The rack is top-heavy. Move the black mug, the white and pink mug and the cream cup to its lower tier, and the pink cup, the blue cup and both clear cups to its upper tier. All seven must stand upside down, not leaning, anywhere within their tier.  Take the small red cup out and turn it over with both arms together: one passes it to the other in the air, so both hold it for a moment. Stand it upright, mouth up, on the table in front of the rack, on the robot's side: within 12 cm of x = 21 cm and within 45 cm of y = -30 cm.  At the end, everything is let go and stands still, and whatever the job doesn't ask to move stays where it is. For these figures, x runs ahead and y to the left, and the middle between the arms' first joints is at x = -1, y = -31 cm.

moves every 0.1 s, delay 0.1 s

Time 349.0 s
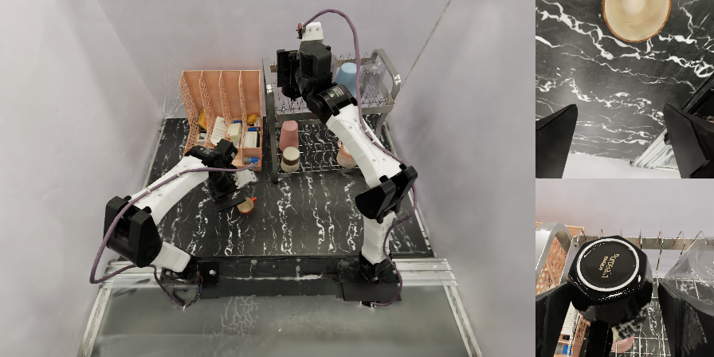C559 R520607412489514598599500511088 L455684335514599505534500406089

R500495505
R500499505
R502500503
R503499501
R505497498
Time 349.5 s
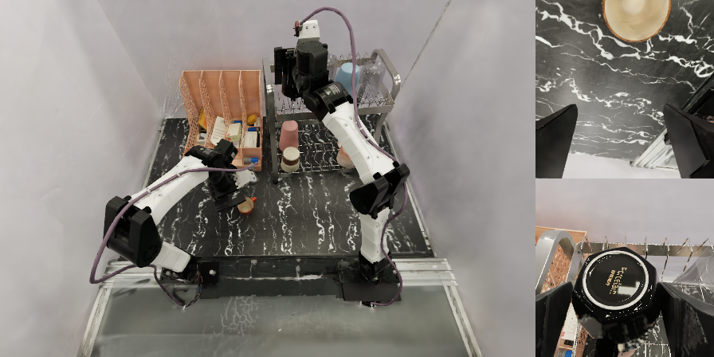C559 R518607414488514598599501512088 L455684335514599505534500406089

R505494497
R505494497
R505494497
R505495498
R504497499
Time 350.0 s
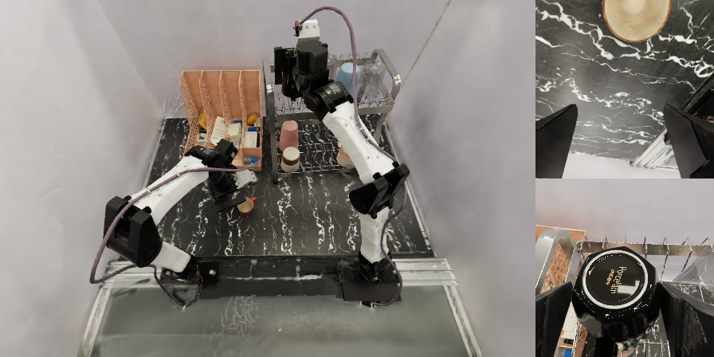C559 R518606414488513598599501512088 L455684335514599505534500406089

R503500500
R503499500
hold
hold
hold
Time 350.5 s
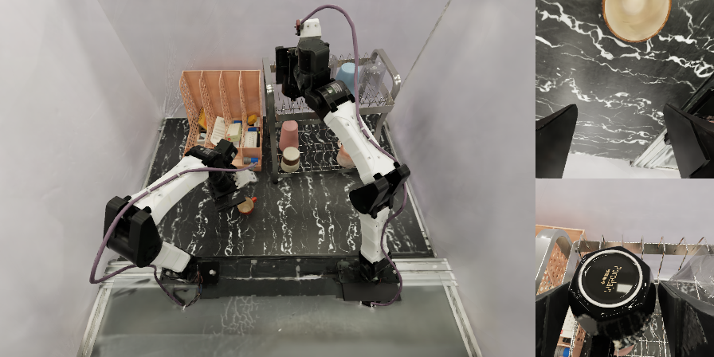C559 R519606414489514598599500511088 L455684335514599505534500406089

hold
hold
R500499500501499500460
R500499500501499500460
R500499500501500500460
R500499500501500500460
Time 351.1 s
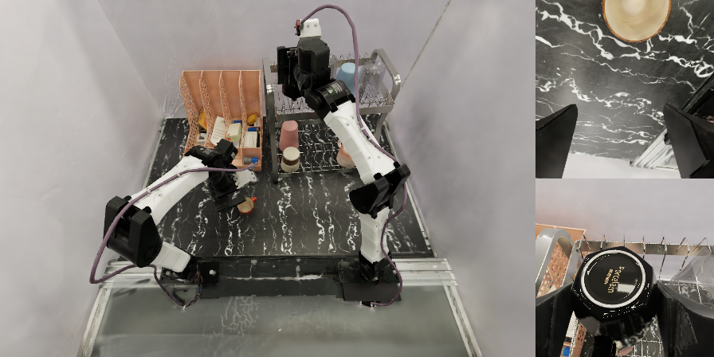C559 R519606414488514598599500512078 L455684335514599505534500406089

R501499500501500500460
R501488499504500500490
R501476498506500500490
R503457493511500501490
R504438490516500503490
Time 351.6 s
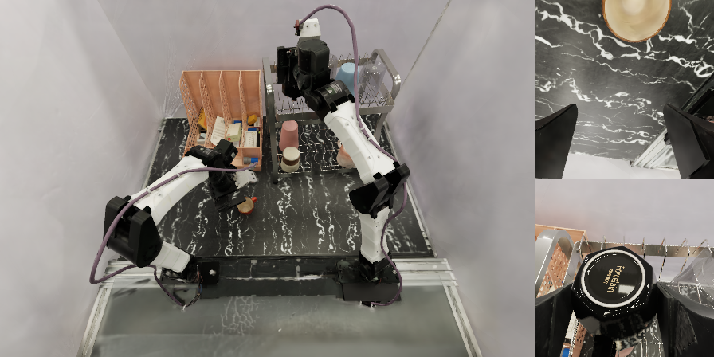C559 R519606414488514598599498513078 L455684335514599505534500406089

R506425485521501506490
R507418481524501509490
R511422479523502510490
R511431480519502509490
R515425474520503510490
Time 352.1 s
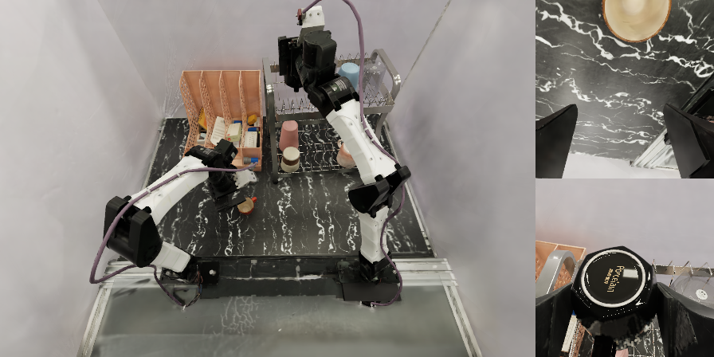C559 R520595413488503599599496512078 L455684335514599505534500406089

R513432475518503510490
R516428464518504511490
R514431465517503511490
R512436467516502511490
R513435461516502511490
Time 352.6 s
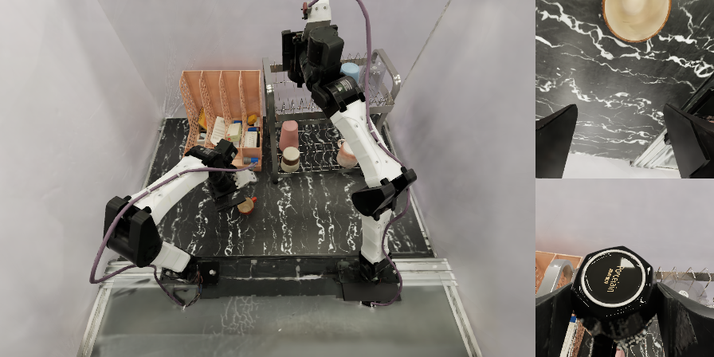C559 R523587409491497600600497509078 L455684335514599505534500406089

R514442460515502510490
R515449451513503510490
R517449444513503510490
R518449444513503511490
R521453443513504511490
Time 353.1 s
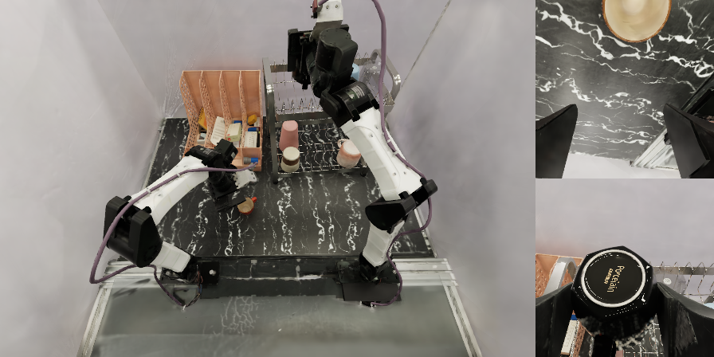C559 R526583396493495600600498507078 L455684335514599505534500406089

R522461444511505511490
R519470454509505510490
R517477455508505509490
R517482456507505510490
R517490452506505509490
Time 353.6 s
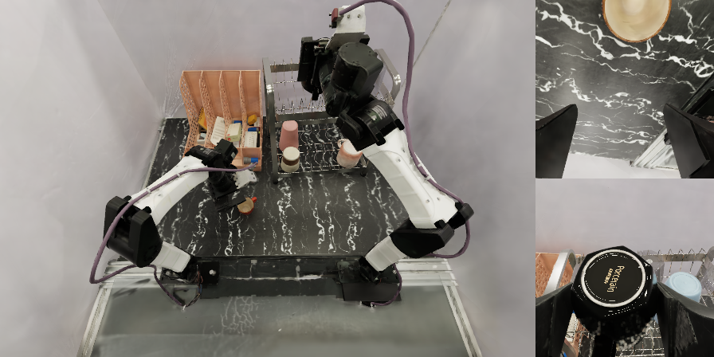C559 R532580381498492600600500502078 L455684335514599505534500406089

R515485460506504509490
R517485461508504511490
R518488461509504512490
R516499461508503511490
R515506464508503511490
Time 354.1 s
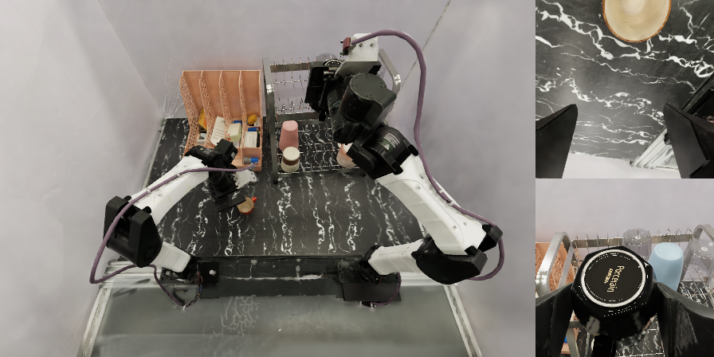C559 R536586366501493600600501499078 L455684335514599505534500406089

R515508470509503513490
R514511476509503513490
R512516483509503512490
R510518489509502512490
R509521493509502512490
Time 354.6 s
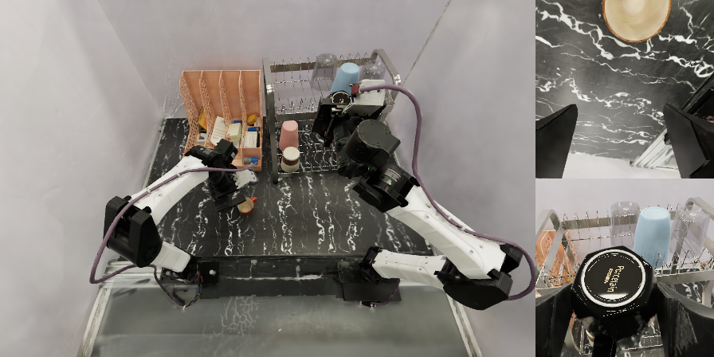C559 R541600358505490599600505496078 L455684335514599505534500406089

R505507495508501512490
R506506499509501512490
R508506503510501513490
R510518505510502512490
R507510504509501510490
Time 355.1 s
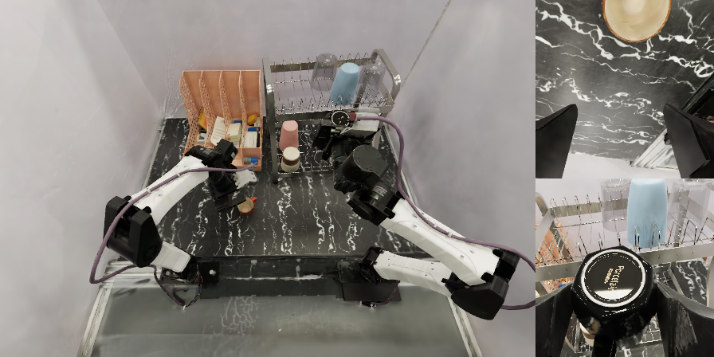C559 R545614358509488599599508492078 L455684335514599505534500406089

R503507507510499511490
R501505509511498512490
R502513513512498512490
R501520517511499511490
R499520521511498511490
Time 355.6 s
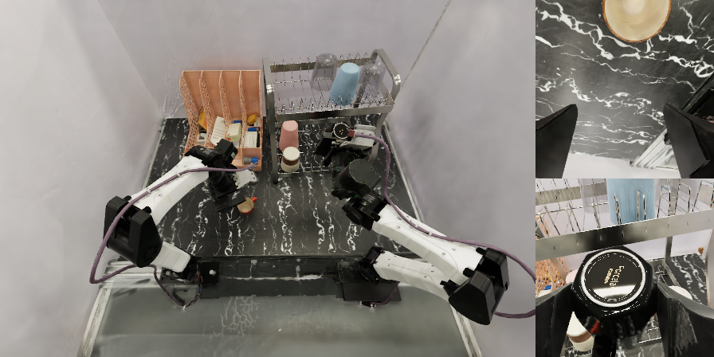C559 R549628362513486598599510488078 L455684335514599505534500406089

R498516522512498511490
R499512524513498511490
R499509525514498511490
R499508527514498511490
R497497519514497511490
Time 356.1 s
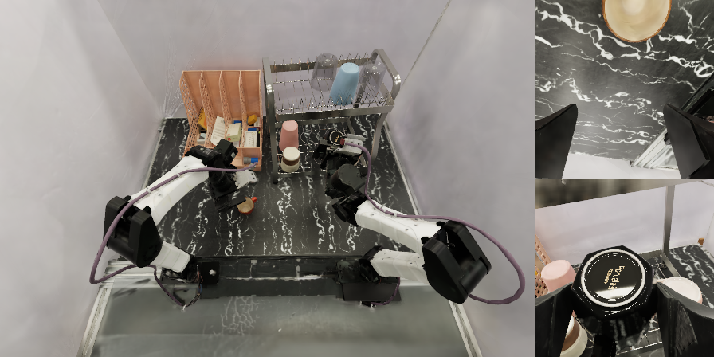C559 R551645372517485597598510484078 L455684335514599505534500406089

R496496519514498510490
R496496521513498510490
R498503527513499509490
R499503524510499507490
R496500526510499507490
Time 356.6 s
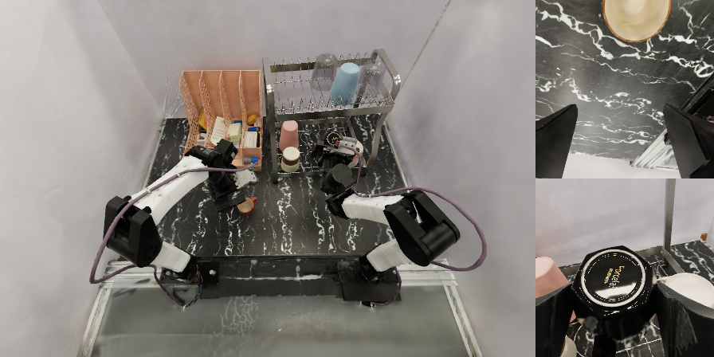C559 R553658381520485597598510481078 L455684335514599505534500406089

R493494528511499508490
R492494534512499508490
R493492530511499507490
R492493532509499506490
R491492534508499506490
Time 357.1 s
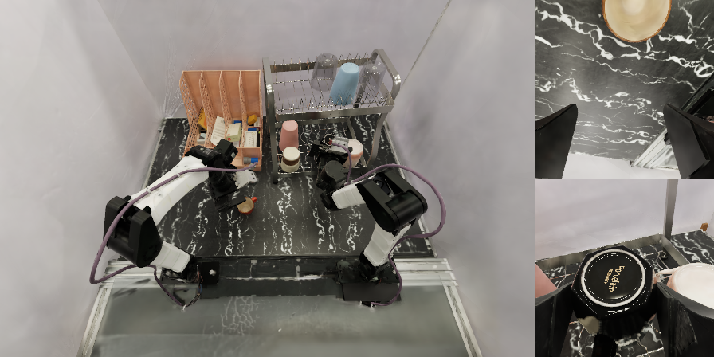C559 R554669390523487597597508478078 L455684335514599505534500406089

R488493541507500506490
R489494535506499505490
R491498536502500504490
R492499539499500502490
R493501547496500501490
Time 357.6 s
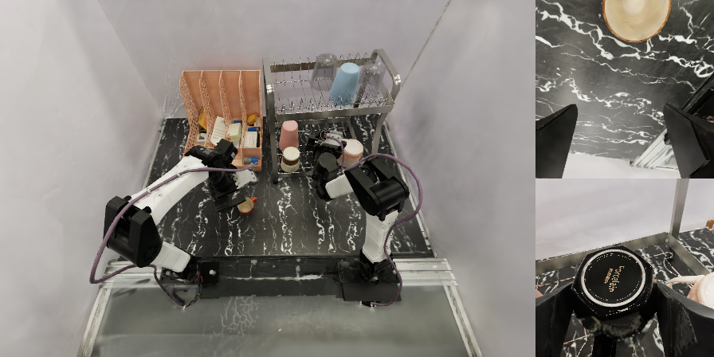C559 R553673402526489596597506475078 L455684335514599505534500406089

R493499537497499502490
R497502537493499501490
R501501538490499501490
R501498541491499502490
R504497540490499502490
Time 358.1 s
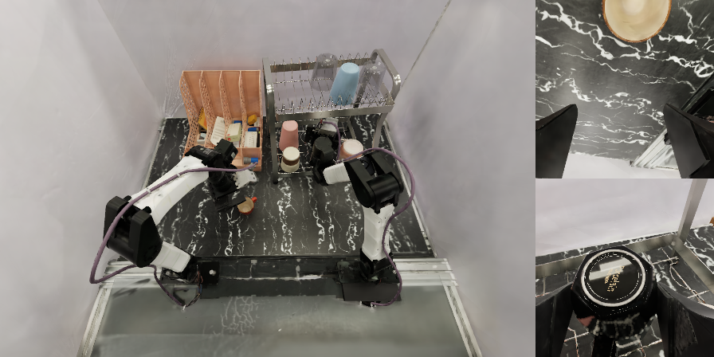C559 R555676416527500596596501473078 L455684335514599505534500406089

R503497534490499503490
R501496529491499503490
R498493526494499504490
R497493522497500504490
R496493520499500504490
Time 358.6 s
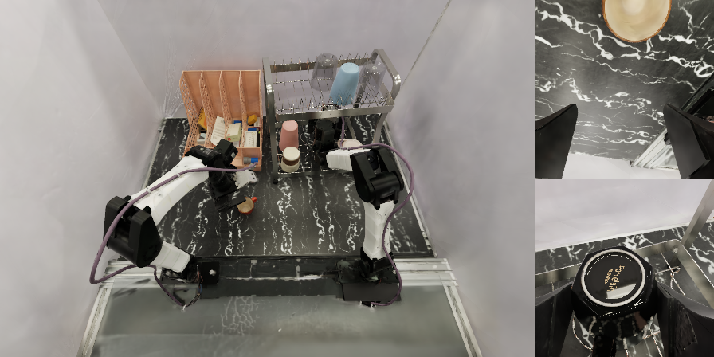C559 R558678425528513595596496473078 L455684335514599505534500406089

R497492517500500504490
R498495514500500504490
R498498511501500504490
R498501510501501504490
R497503509501501504490
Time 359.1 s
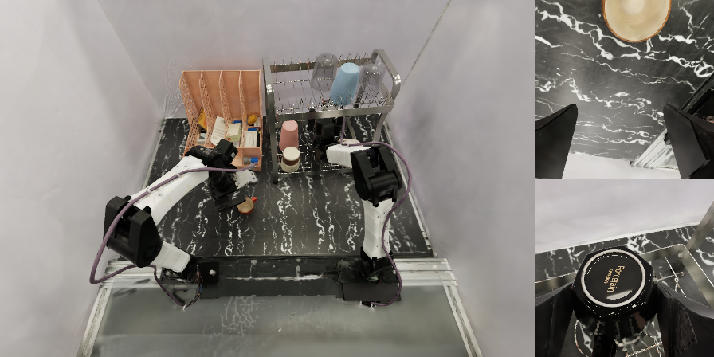C559 R558678428527515595596497473078 L455684335514599505534500406089

R497503508501501504490
R498503507501501503490
R498503506
R498503506
R498502506
R498502506
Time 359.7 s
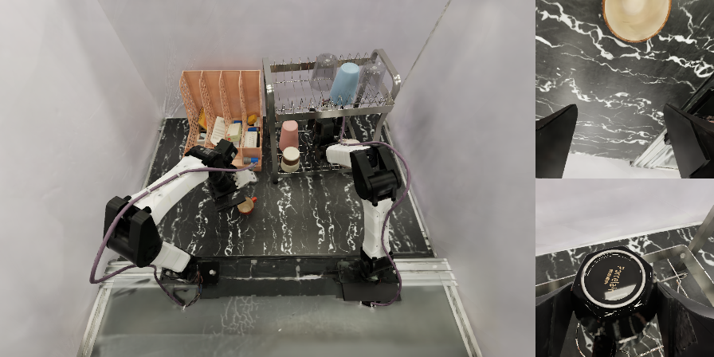C559 R558678429527514595596498473078 L455684335514599505534500406089

R498502505
R499502502
hold
hold
hold
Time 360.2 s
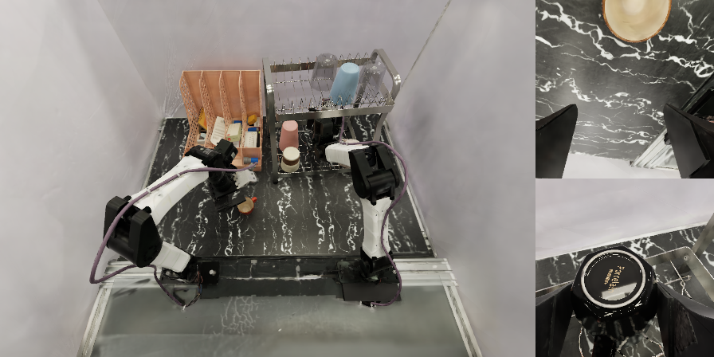C559 R558678430528514595596500472078 L455684335514599505534500406089

hold
hold
hold
hold
R499502500
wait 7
R500501500500499500514
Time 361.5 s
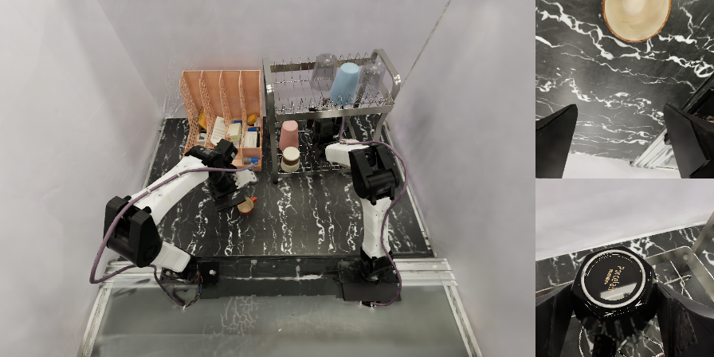C559 R558678430528514595596500472078 L455684335514599505534500406089

R500501500500499500511
R500501500500499500511
hold
R500498499
R500497499
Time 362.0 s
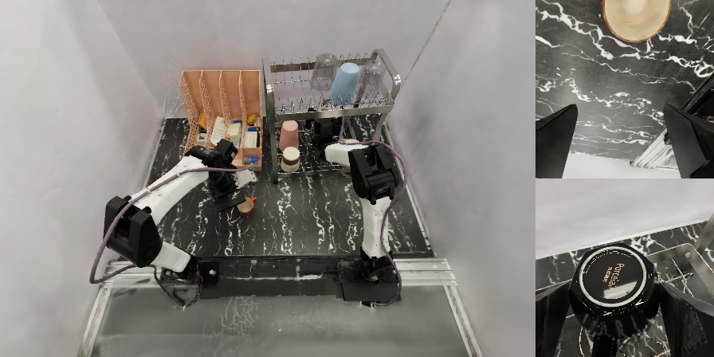C559 R558679430528515595596501472088 L455684335514599505534500406089

R501497499
R500495494
R499492488502501499500
R496492481
R493488475503500499500
R491471475507500499500
R491458477510499499500
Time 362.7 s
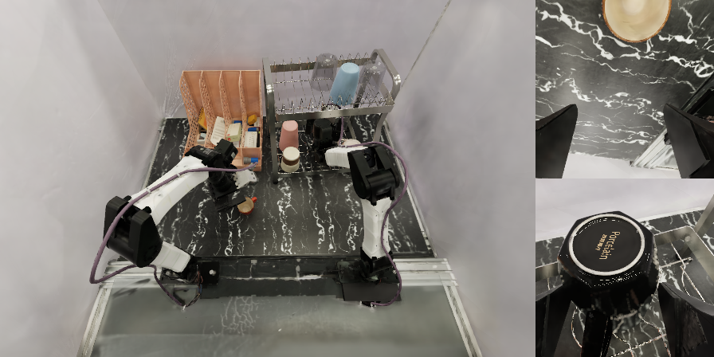C559 R557684424527519594596498473088 L455684335514599505534500406089

R491446479517498498500
R492441478521498498500
R489447470524496499500
R484453463526495501500
R486459465524495502500
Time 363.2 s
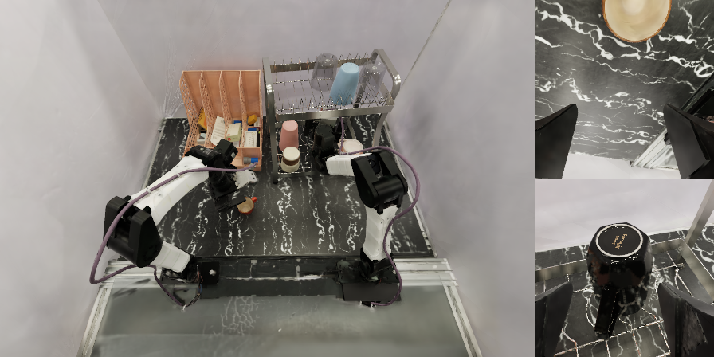C559 R553674415522503597598499478088 L455684335514599505534500406089

R490461462522494503500
R495461459521493504500
R498462457519492504500
R492464457516490503500
R485468458513489503500
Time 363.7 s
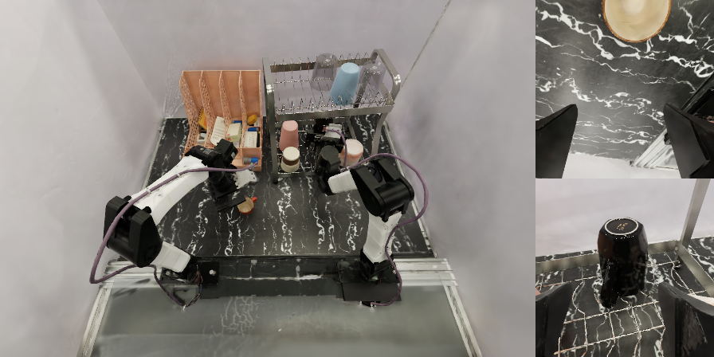C559 R552669401515488598599504485088 L455684335514599505534500406089

R470474467509488501500
R458478476506487500500
R464482488505490499500
R463490495503491498500
R464492501503493498500
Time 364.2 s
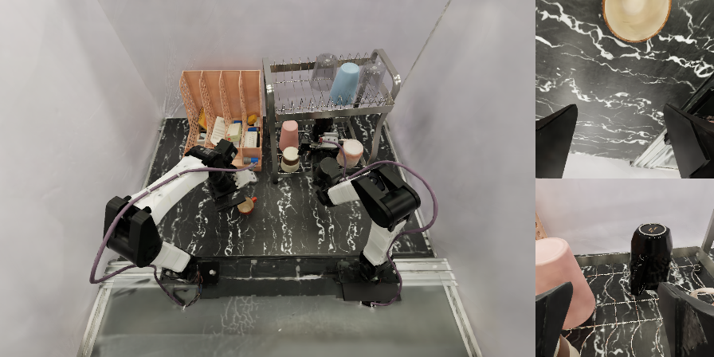C559 R541665393502483599600504498088 L455684335514599505534500406089

R461493504502493498500
R460498506501493497500
R467503506499494497500
R473505506499495497500
R476505505499496497500
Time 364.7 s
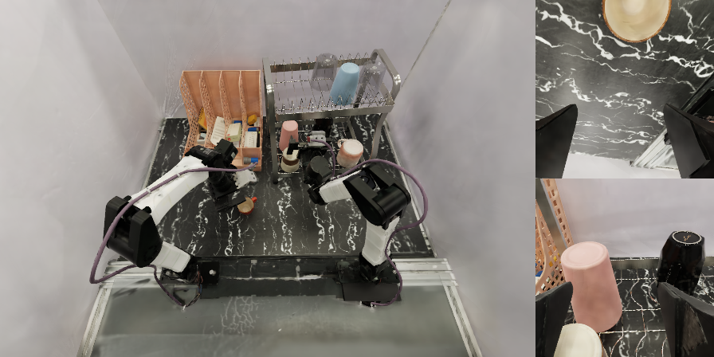C559 R529664395495481598600504505088 L455684335514599505534500406089

R479504503499496497500
R481503502499497497500
R483502502499497497500
R484502503500497498500
R484503503500497498500
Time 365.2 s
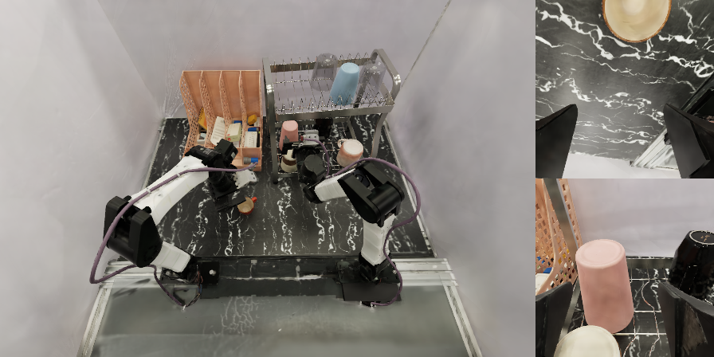C559 R524665396493482598600503508088 L455684335514599505534500406089

R484503503500497498500
R485501501500497498500
R487499500500497498500
R490499500
R491499500
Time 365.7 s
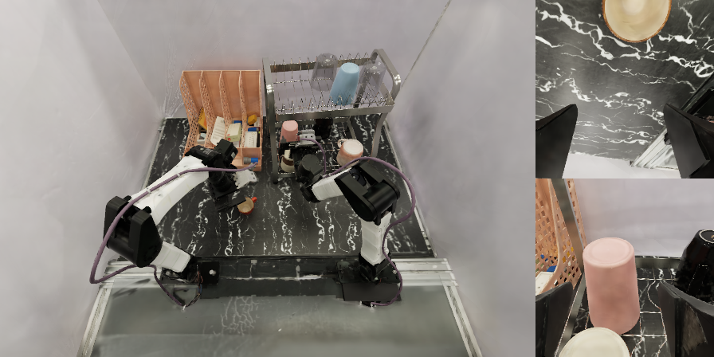C559 R522666397491483598600502509088 L455684335514599505534500406089

R492498500
R492498500
R493498499
R495500499
R498501499
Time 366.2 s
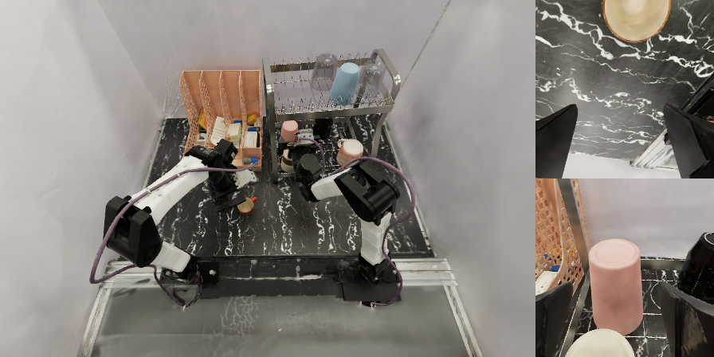C559 R520666397489483598599501511088 L455684335514599505534500406089

hold
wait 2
R504500514500502500494
R508500524500502500494
R509500526
R510503526
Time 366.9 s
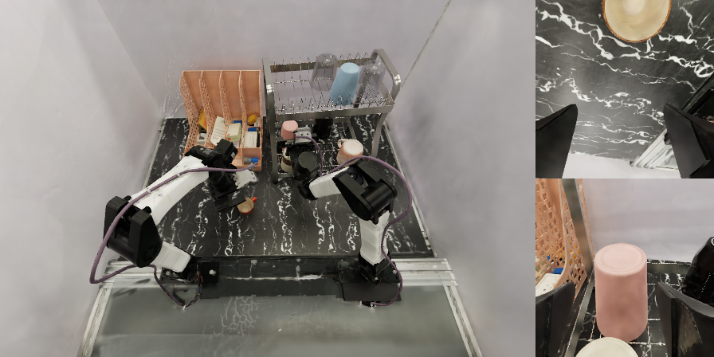C559 R519665401489482598599500511083 L455684335514599505534500406089

R508503523
R502502521
R502502518
R503502515
R503502512
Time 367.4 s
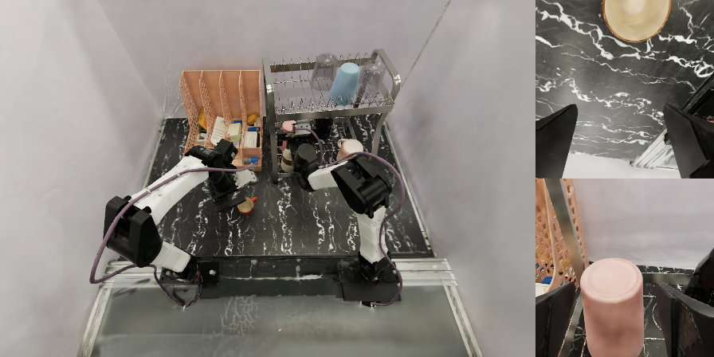C559 R520666408489483598599499511083 L455684335514599505534500406089

R501502511
R500501510
R499501510
R500501508
R502501506
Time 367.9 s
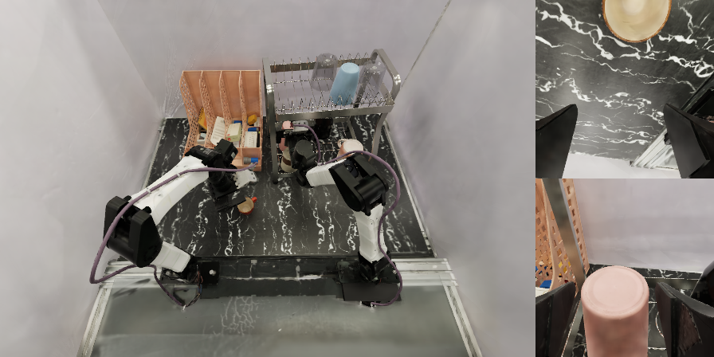C559 R518666412489483598599499511083 L455684335514599505534500406089

R504502503
R504501503
R504500502
R505500502
R504500502
R504500502
R503500502
R503500501
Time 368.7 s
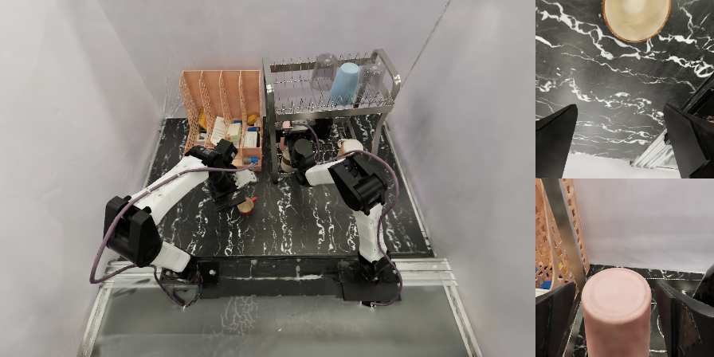C559 R518666412489483598599500511083 L455684335514599505534500406089

hold
hold
hold
R501500500500500500460
R501500500500500500460
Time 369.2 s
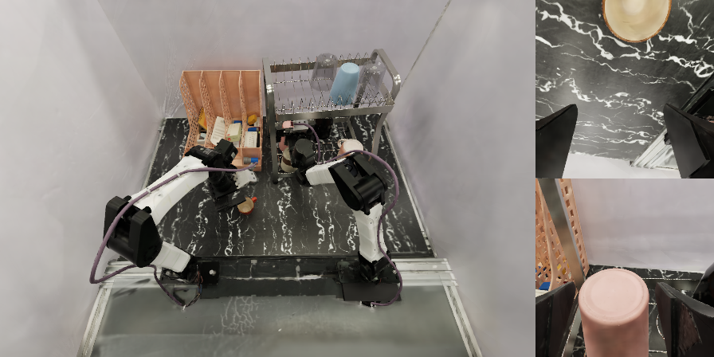C559 R518666412490483598599500511072 L455684335514599505534500406089

R500500500500500500460
R501500500500500500460
R501500500500500500460
R501500500500500500460
R501491499503500500490
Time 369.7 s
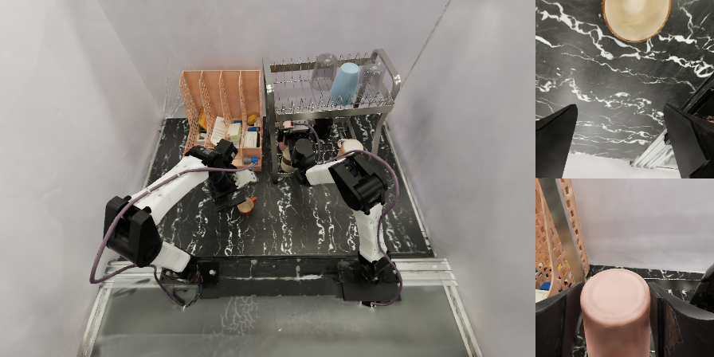C559 R518666412489483598599500511064 L455684335514599505534500406089

R502482499506500501490
R512479491510501501490
R522475484513502501490
R532476474514503499490
R537476467512503498490
R528476472509502497490
R527477471507502496490
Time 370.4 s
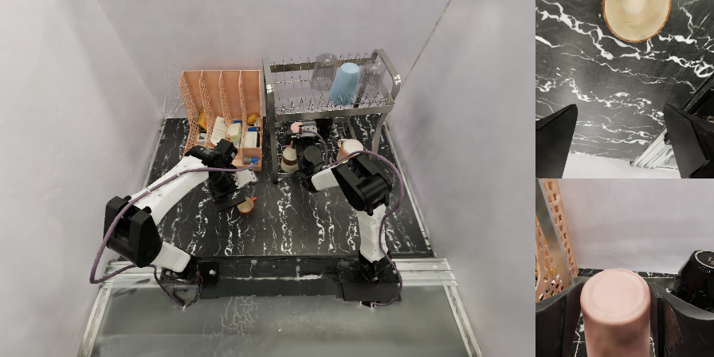C559 R529665406493477597600499507064 L455684335514599505534500406089

R527477470506501496490
R530476463504501495490
R533476460502501494490
R525476466502500495490
R519473464500499496490
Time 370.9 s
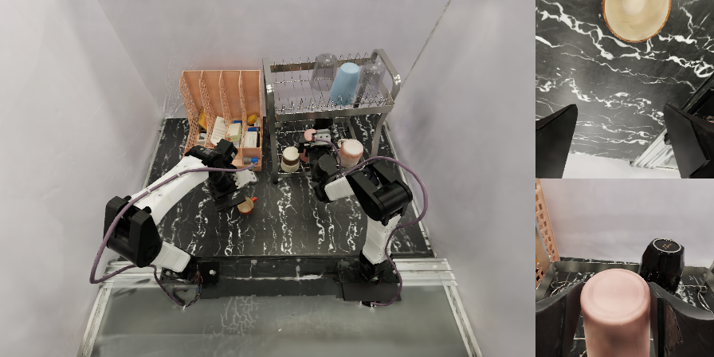C559 R540663395495479598600493503064 L455684335514599505534500406089

R514472463498498496490
R512476461496498495490
R507466455495497496490
R501461450494496497490
R495455447493495497490
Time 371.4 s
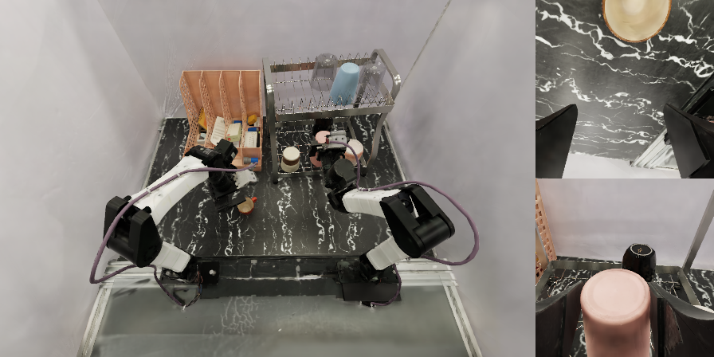C559 R546649381494481598600491504064 L455684335514599505534500406089

R492450447493494498490
R491450458492495498490
R490447469492496499490
R489441478492496499490
R489440483493495499490
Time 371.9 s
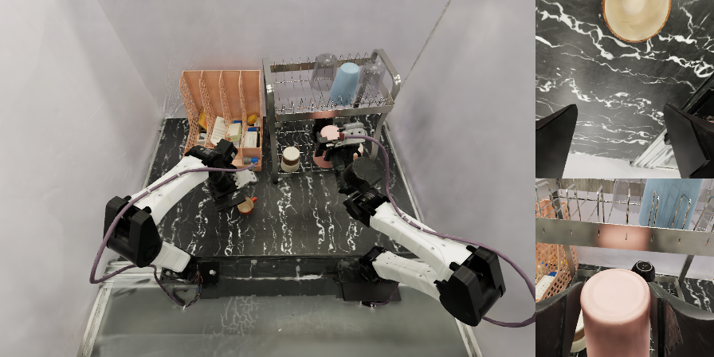C559 R542622365488482598599494511064 L455684335514599505534500406089

R490438487493495499490
R489436489494495500490
R487434492494494500490
R484436495494494499490
R483438501495493499490
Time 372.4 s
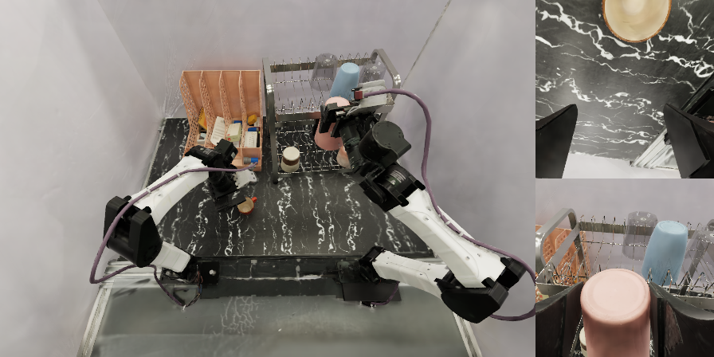C559 R540592363485484598599497515064 L455684335514599505534500406089

R480438504496492500490
R478446516498491501490
R479454527501491502490
R480473536502492501490
R482486540502493500490
